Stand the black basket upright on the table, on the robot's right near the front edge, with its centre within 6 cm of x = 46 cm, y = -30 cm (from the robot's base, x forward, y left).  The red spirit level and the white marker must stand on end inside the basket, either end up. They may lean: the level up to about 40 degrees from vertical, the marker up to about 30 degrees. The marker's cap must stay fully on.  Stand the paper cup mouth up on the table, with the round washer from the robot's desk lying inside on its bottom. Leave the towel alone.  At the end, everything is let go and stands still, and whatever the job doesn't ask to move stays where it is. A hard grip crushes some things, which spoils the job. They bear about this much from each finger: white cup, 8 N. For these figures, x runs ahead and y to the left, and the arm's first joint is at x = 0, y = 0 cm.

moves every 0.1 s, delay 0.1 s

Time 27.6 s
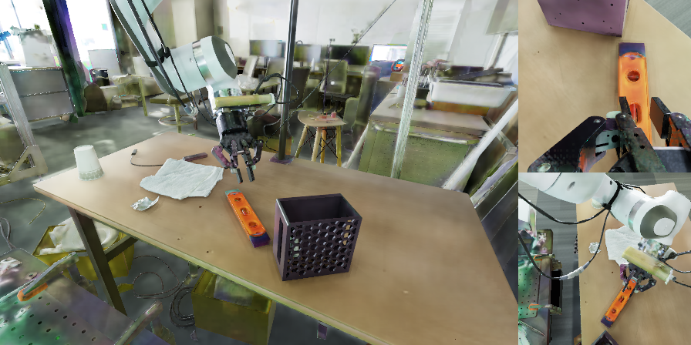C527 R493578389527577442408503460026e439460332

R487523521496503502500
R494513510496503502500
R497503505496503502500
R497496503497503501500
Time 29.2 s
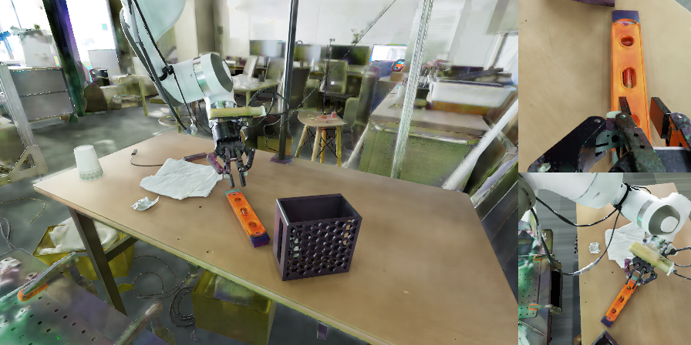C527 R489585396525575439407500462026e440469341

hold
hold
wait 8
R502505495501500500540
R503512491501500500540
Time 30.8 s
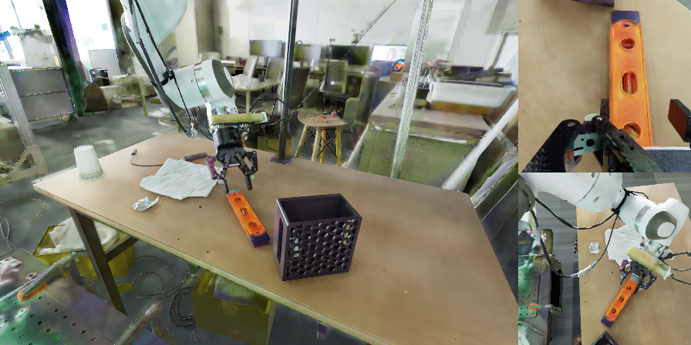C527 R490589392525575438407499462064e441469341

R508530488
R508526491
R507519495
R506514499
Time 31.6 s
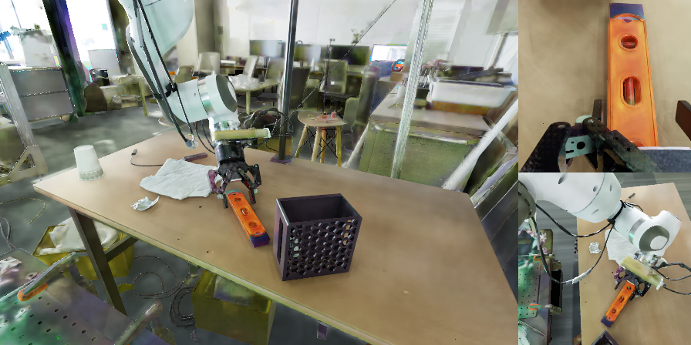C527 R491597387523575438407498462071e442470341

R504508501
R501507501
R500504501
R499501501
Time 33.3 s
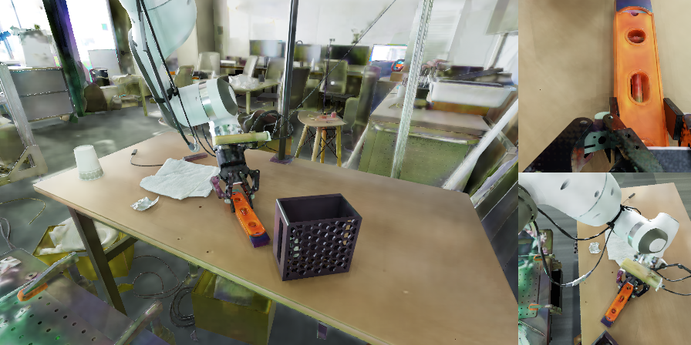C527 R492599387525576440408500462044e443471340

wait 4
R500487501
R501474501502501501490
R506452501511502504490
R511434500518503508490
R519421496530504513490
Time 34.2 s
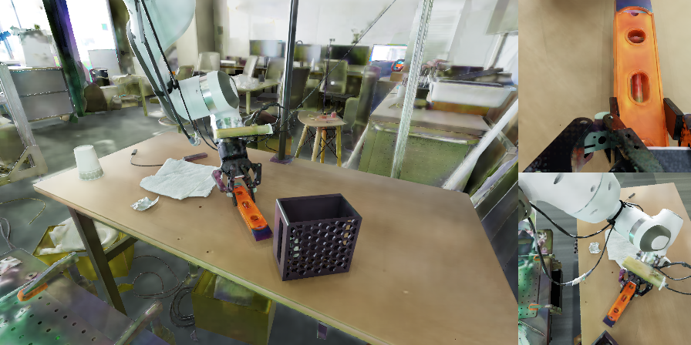C527 R494593390524579444407502463044e443467337

R525415491538504516490
R528417483543505517490
R527422478545504516490
R525430474546504515490
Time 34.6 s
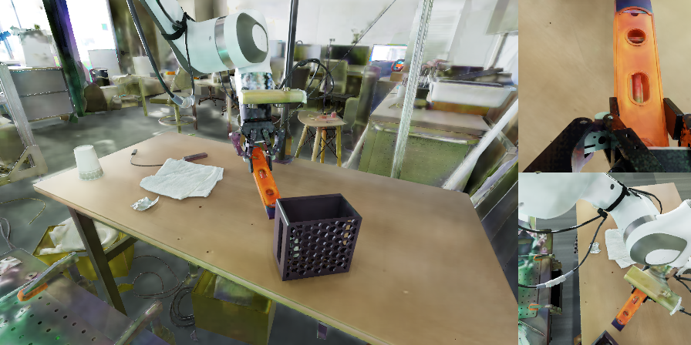C527 R504569391508597477405501470044e441451317

R523435473546504513490
R524438468546504511490
R526438465547504510490
R529439455544504507490
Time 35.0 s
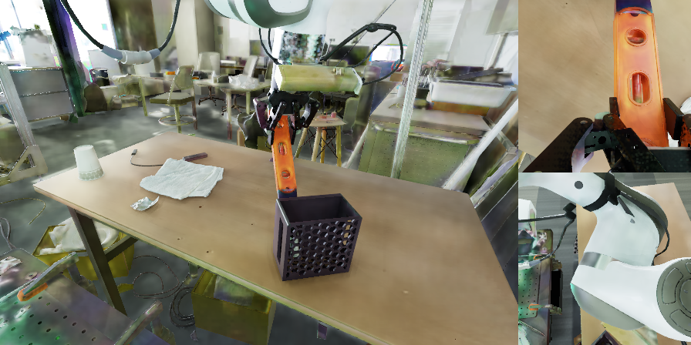C527 R515548384492597524403498477044e434440298

R531440447542504506490
R528450441530501504490
R527458441521499502490
R524472451512498501490
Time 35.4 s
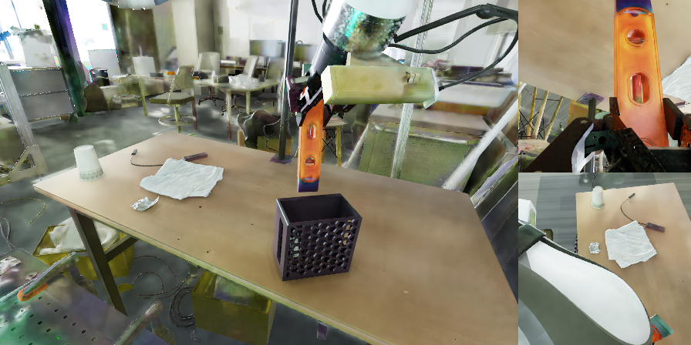C527 R527533365489580558401499483044e429438289

R523482462508497500490
R521490476505497500490
R521496484504496500490
R516499494503496500490
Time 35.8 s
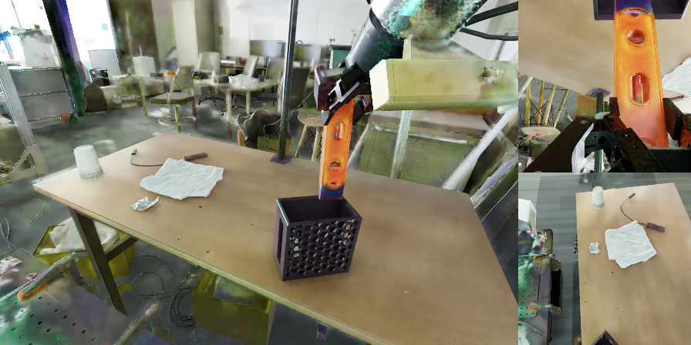C527 R533528351490577563401500485044e429437285

R511500501503496500490
R507500504503496500490
R505498505503496500490
R504497505503496500490
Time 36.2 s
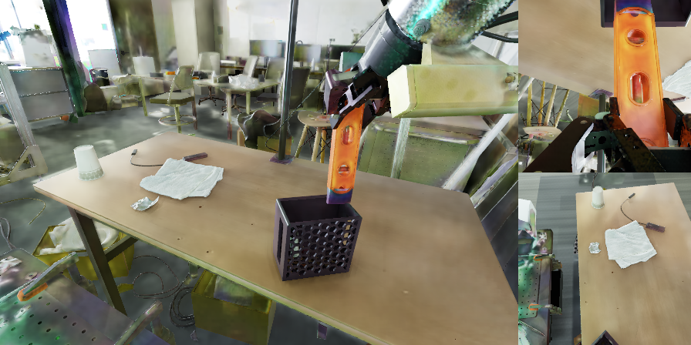C527 R535528349490577563401500484044e431438286

R504496505503496500490
R504497505503497500490
R504499504
R502500502
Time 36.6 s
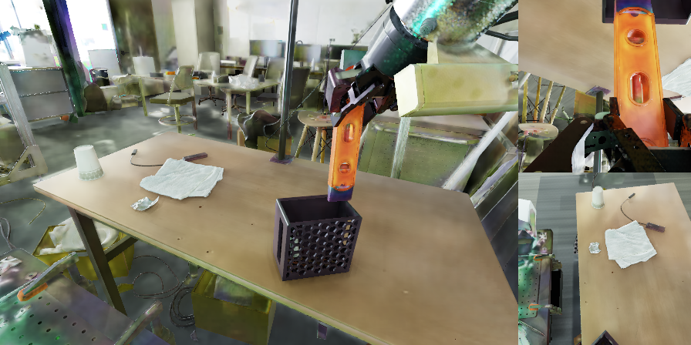C527 R536528349488576564402501481044e433438286

hold
hold
hold
hold
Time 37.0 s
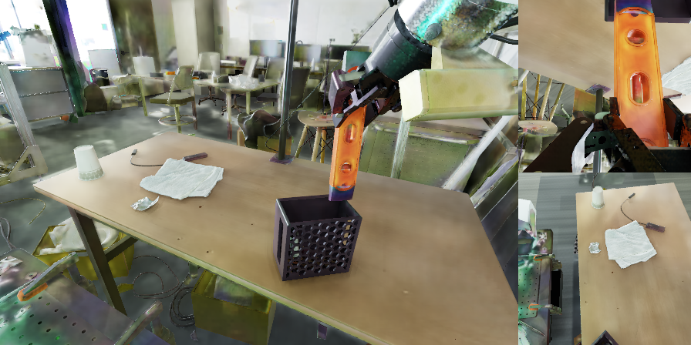C527 R537528350488575565402501481044e434439286

hold
hold
hold
hold
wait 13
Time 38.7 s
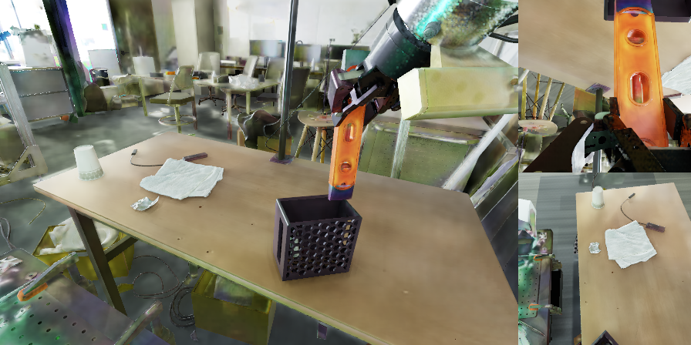C527 R536528350488575565402501481044e434438286

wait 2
R501512501
R500524501
R500545502
R502563502
R503574503
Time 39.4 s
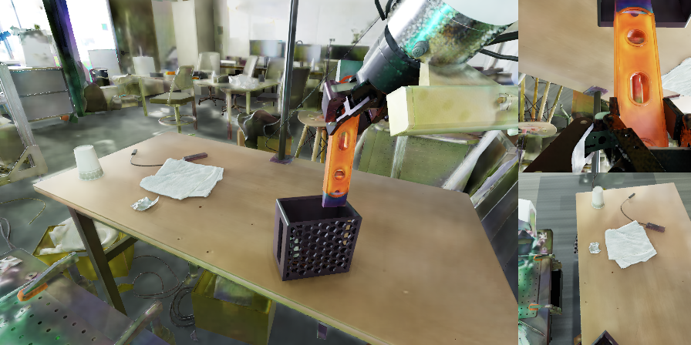C527 R534533349487574566402499481044e434439286

R504578504
R505570505
R506561505499499498490
R507547505
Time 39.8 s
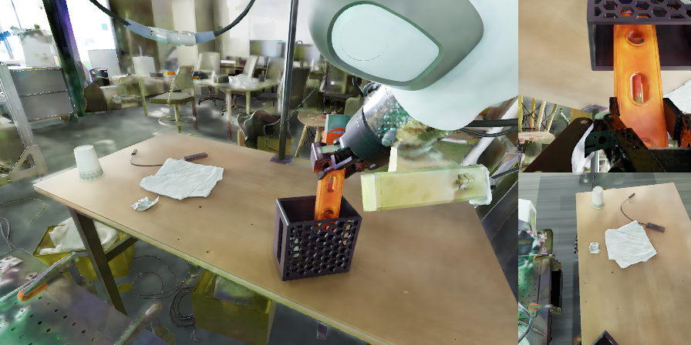C527 R533553349487574566402498482044e441441289

R508537504
R508524504
R508515504
R508509504
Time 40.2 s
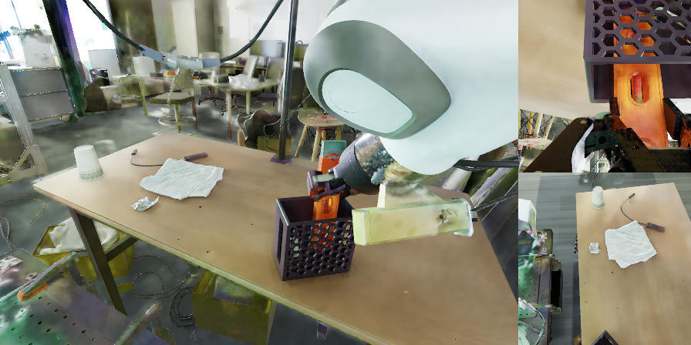C527 R533563350486574566402498482044e446444291

R508506504
R507505504
R506505503
R505503502
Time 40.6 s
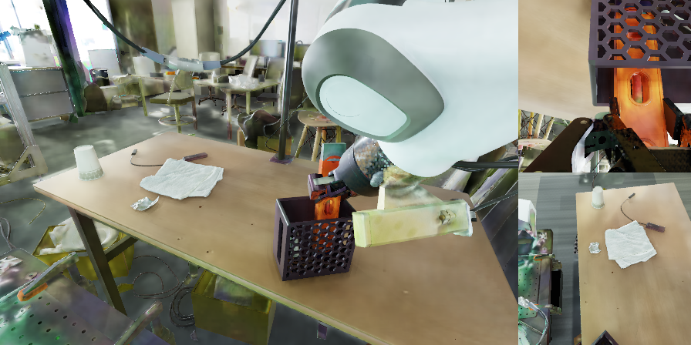C527 R534564350488575565402500481044e447444291

R504502501
R502500500
hold
hold
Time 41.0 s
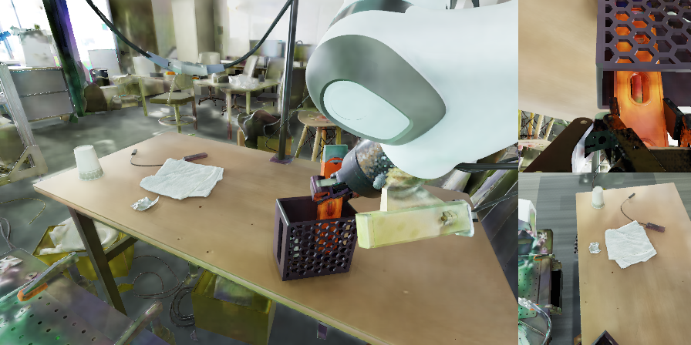C527 R535565351488575565402501481044e448445292

hold
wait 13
R499499499500500501537
R499499499500500501537
R499499499500500501537
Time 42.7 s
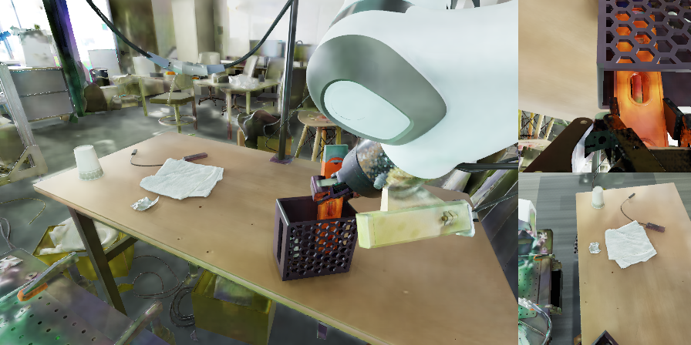C527 R535565351488575565402501481048e448445292

R499499499500500501528
R499499500500500501518
R499499500500500501508
hold
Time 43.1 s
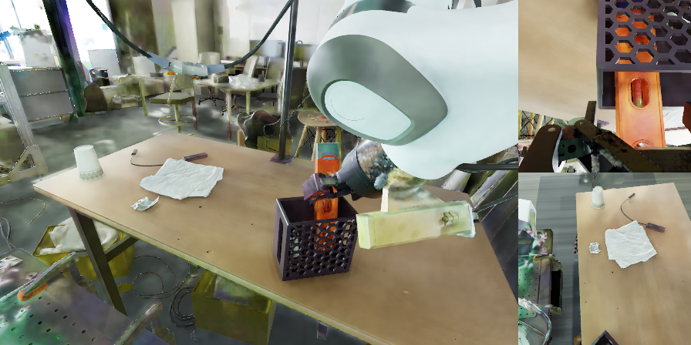C527 R535565351488575565402500481081e448445292

hold
hold
hold
hold
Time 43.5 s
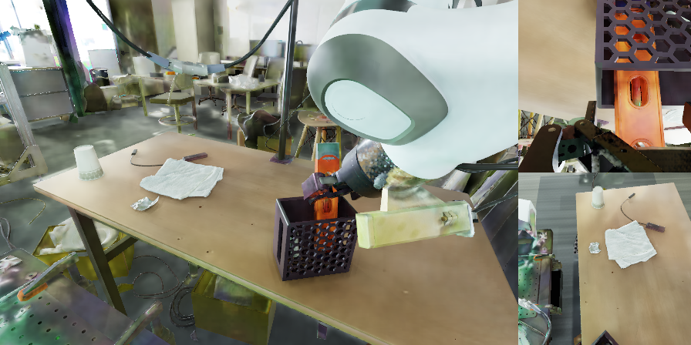C527 R535564351487575565402500481081e448445292

hold
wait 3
R501489491
R503478483
R503457470499498500500
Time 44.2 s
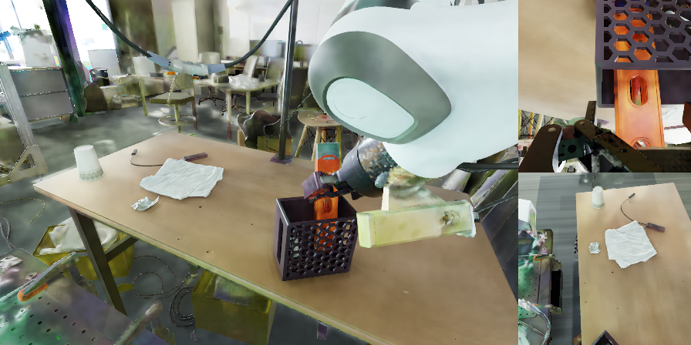C527 R535563350487575565402499481081e448444291

R502440461500497499500
R480432467500494499500
R459430477501491499500
R434447500501488499500
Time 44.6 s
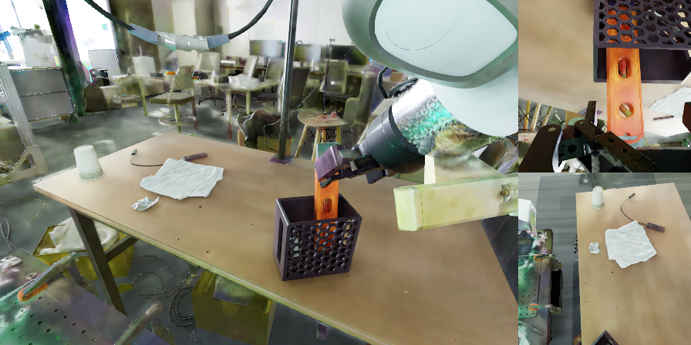C527 R534547340484575565403499476081e440441287

R416465518500487499500
R406485532500486499500
R402498540500484499500
R403506544500483499500
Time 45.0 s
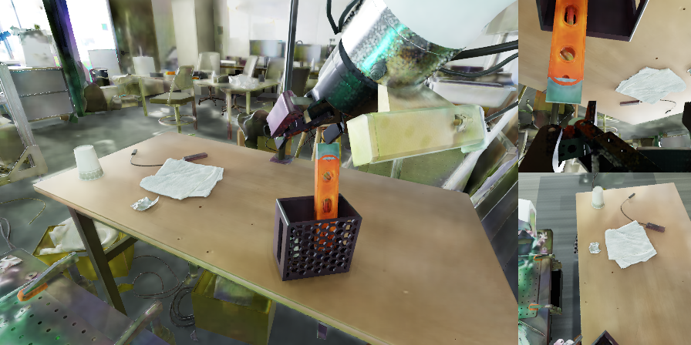C527 R513535344474574563407499463081e424436283

R405510544500483499500
R409513545501482498500
R413514547502482498500
R416515549503482498500
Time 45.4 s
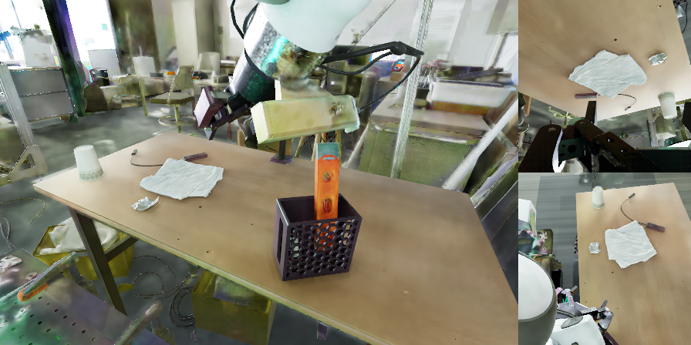C527 R485537357461574555416496445081e411435281

R419517551504482497500
R422519552505482497500
R423521553505483497500
R424523553505483497500
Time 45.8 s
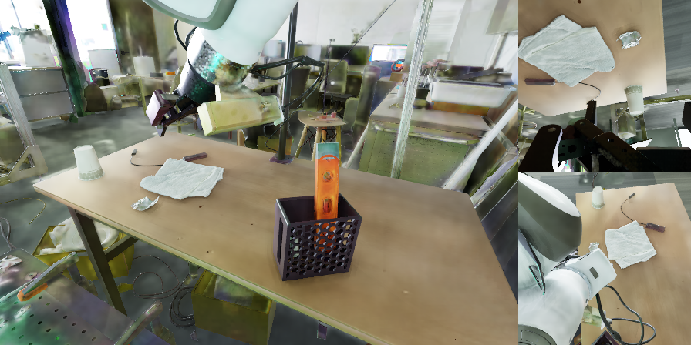C527 R459541372449572546429495430081e407435281

R425525554505483497500
R426527556505484498500
R427529558504484499500
R428531559504485499500
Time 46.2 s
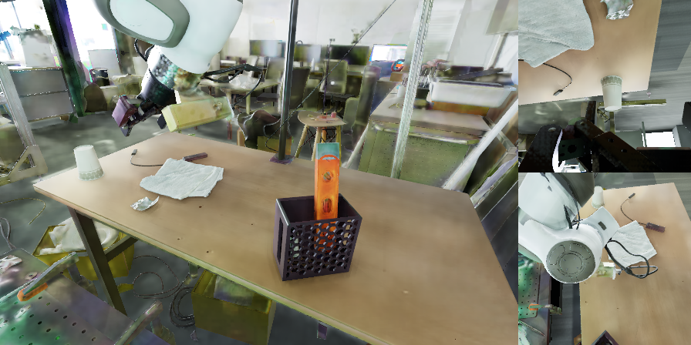C527 R434546386442572537443496418081e407435284

R429531563504486500500
R429531566505488500500
R428532567504490501500
R428534568504494501500
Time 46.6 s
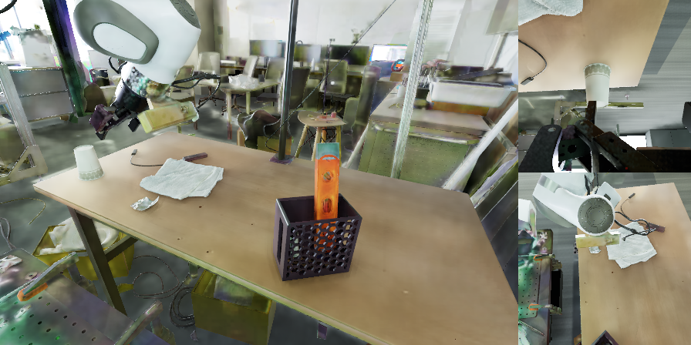C527 R411553400437572529455497411081e412436294

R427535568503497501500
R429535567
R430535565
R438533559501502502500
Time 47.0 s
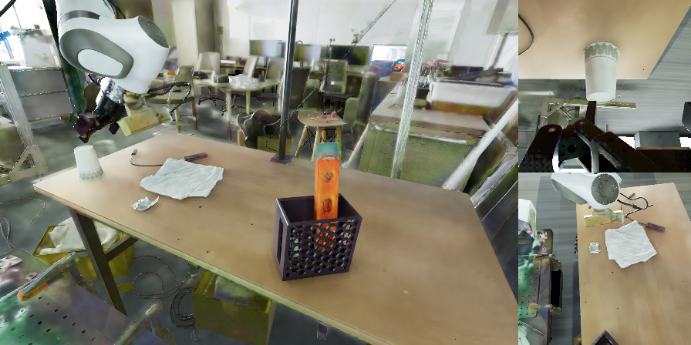C527 R389561416436572526461499408081e417440308

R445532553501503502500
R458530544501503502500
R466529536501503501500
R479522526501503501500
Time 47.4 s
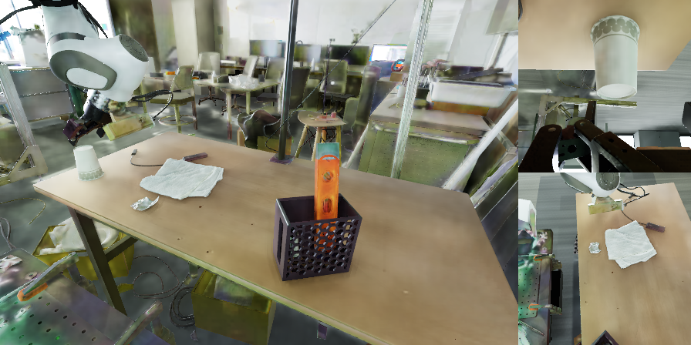C527 R374568428435572526462499408081e420446321

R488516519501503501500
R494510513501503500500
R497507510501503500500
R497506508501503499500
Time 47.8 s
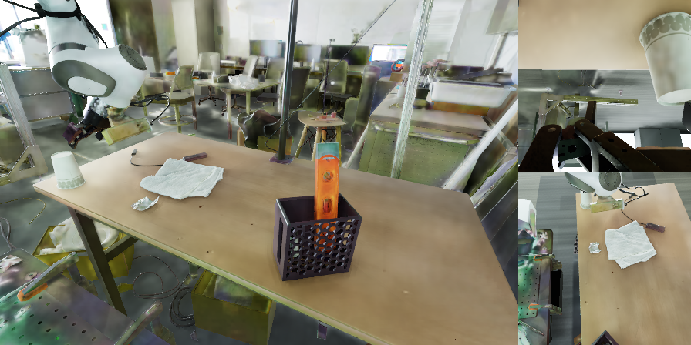C527 R370571432434571526462499408081e421450327

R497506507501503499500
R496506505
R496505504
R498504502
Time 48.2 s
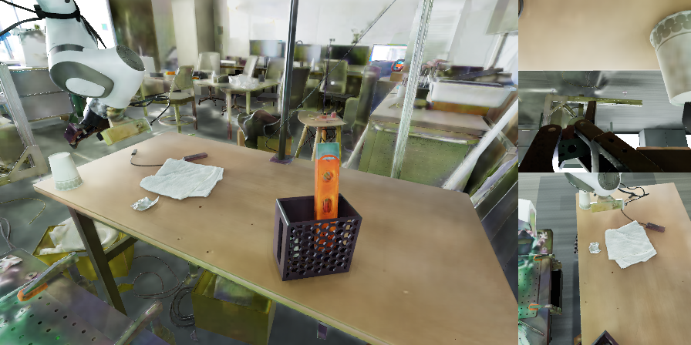C527 R370572433435571528459499409081e421450328

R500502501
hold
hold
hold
